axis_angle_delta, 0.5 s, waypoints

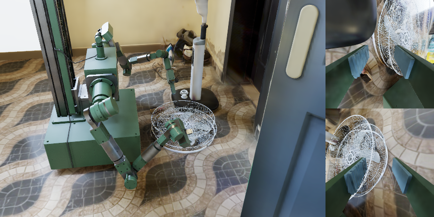R 454 -207 162, 46 47 -75, 16 -88 -45, 47. L 459 322 154, 13 -62 -78, -6 -79 62, 47. Camera 123 -1551 1311, 11 82 -56, 99 -14 0

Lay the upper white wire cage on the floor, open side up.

right position: 0.9 3.1 -0.2; rotation: 0.34 0.93 -0.15 7.9; gripper: 4.6
left position: 0.0 -1.3 0.2; rotation: -0.13 0.99 0.00 9.9; gripper: 4.6
